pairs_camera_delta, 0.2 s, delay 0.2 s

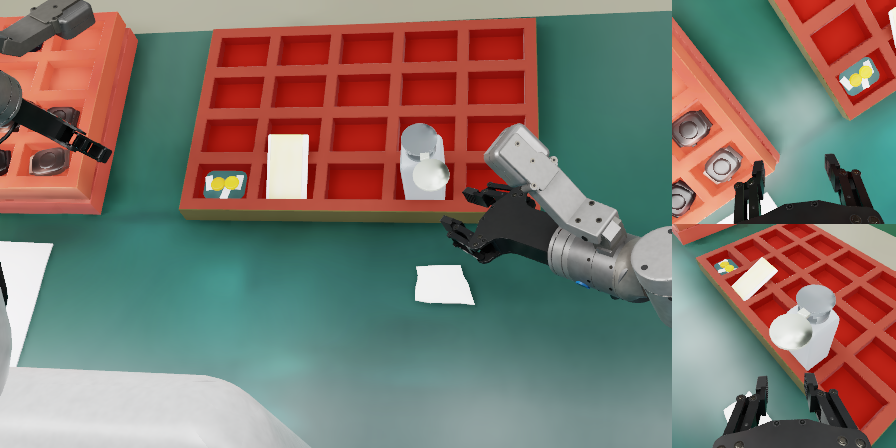R 138 -15 838, -58 -24 78, 63 -74 24, 35. L -303 -98 921, 30 21 93, 81 46 -37, 59. Camera 874, -16 -42 -89

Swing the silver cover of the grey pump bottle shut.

R: position x=-15 y=-10 z=+11 rotation rx=+0.2 ry=+0.0 rz=-0.4 grip=-35 | L: position x=+0 y=+0 z=+0 rotation rx=+0.1 ry=+0.0 rz=+0.0 grip=+1
